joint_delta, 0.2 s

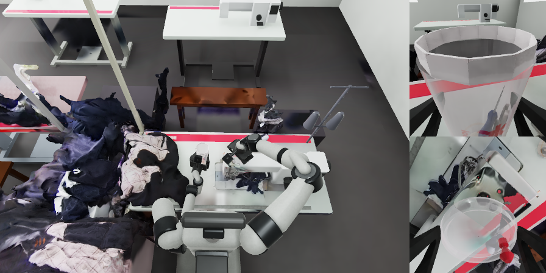R joints -96 43 -101 -95 7 -1 -58, 410 -143 270, 0 -1 -100, 76 65 -1, 84. L joints 30 1 -12 -107 -13 -5 -7, 499 57 118, 97 -24 -8, -24 -97 -1, 72. Camera -129 19 1349, 52 2 -85, 3 -100 0

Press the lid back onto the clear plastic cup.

R497503500495505499500497 L502501499498498506502496
